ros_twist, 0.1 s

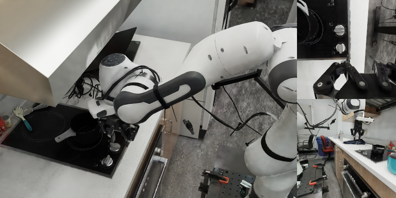R 519 28 329, 0 0 -100, -100 3 0, 50. Camera 195 696 1176, 24 -71 -66, -95 -31 0

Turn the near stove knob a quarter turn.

finished: true
